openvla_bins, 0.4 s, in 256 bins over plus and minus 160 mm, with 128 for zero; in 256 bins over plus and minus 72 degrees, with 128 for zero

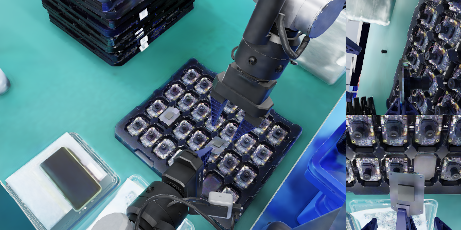R 112 30 604, -20 69 70, 75 57 -34, 51. L 82 80 624, 61 -47 64, 3 82 57, 4. Camera 701, 0 -51 -86

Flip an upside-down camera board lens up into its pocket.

128 129 128 128 128 128 75 128 129 128 80 164 77 0
